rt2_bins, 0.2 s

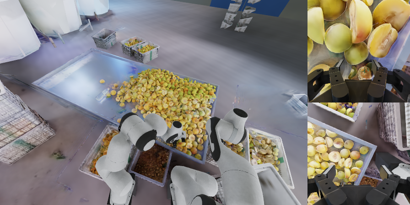R 268 -424 717, 0 1 -100, -100 -2 0, 85. L 338 -180 421, -4 -7 -100, -100 -1 4, 54. Camera -123 6 1545, 64 3 -76, 7 -100 2

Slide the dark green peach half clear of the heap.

0 128 128 128 128 128 128 0 128 128 128 128 128 128 93
